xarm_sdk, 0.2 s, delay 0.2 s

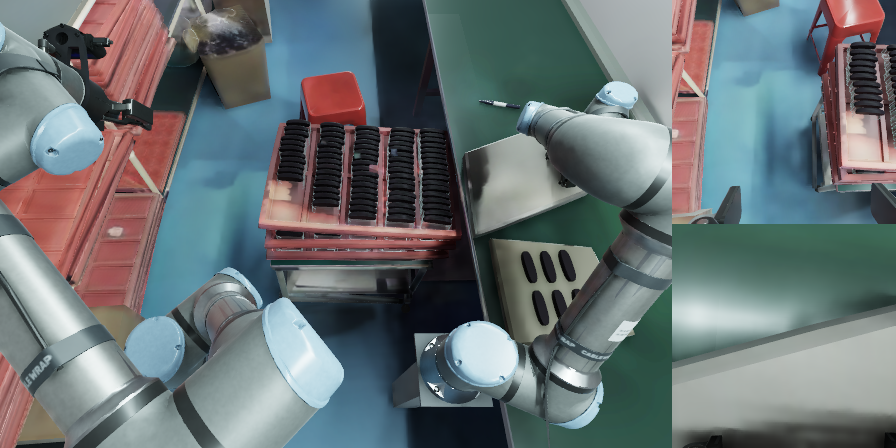R 542 -671 15, 0 0 -100, -99 -14 0, 87. L 373 363 404, 45 -1 -89, -1 -100 1, 88. Camera -130 -41 936, 48 1 -88, 1 -100 -1
right.set_servo_cartesian([541.5, -671.3, 15.2, 179.9, 0.2, -81.8])
right.set_gripper_position(840)
left.set_servo_cartesian([372.7, 363.2, 403.5, 179.3, -26.7, -0.1])
left.set_gripper_position(850)

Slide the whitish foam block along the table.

right.set_servo_cartesian([532.5, -607.6, 17.4, 180.0, 0.0, -81.7])
right.set_gripper_position(847)
